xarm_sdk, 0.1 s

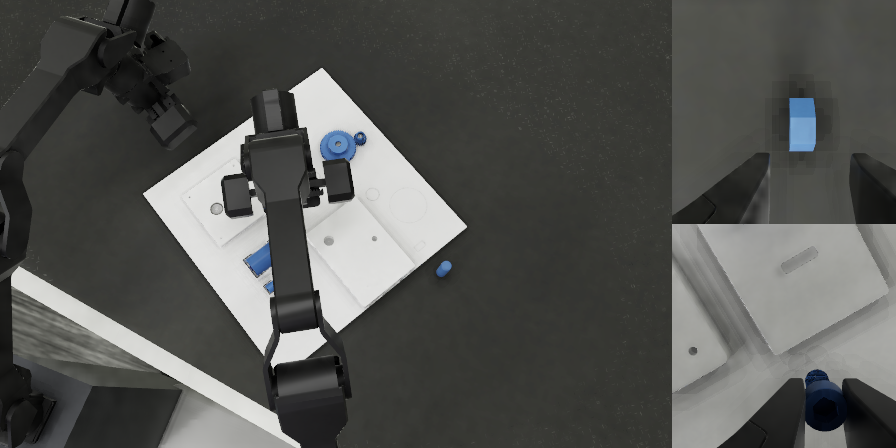R 441 -7 59, 16 9 -98, 49 -87 0, 9. L 514 237 61, 20 -12 -97, -52 -85 0, 23. Camera 185 -180 897, 27 11 -96, 34 -94 -1
right.set_servo_cartesian([441.1, -6.5, 58.5, 180.0, -10.3, 29.0])
right.set_gripper_position(88)
left.set_servo_cartesian([514.3, 237.3, 61.2, -179.8, -13.7, -31.4])
left.set_gripper_position(232)

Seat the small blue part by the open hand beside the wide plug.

right.set_servo_cartesian([411.3, 56.5, 57.7, 180.1, -10.4, 36.6])
right.set_gripper_position(32)
